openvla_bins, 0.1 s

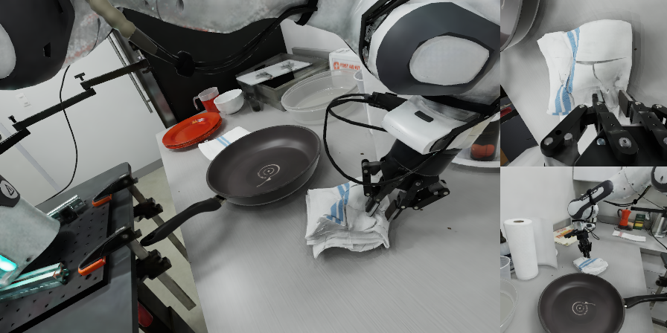R 225 77 485, -15 75 64, 96 27 -9, 25. Camera 429, -34 -79 -52

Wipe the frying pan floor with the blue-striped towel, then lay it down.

126 124 126 128 128 128 1
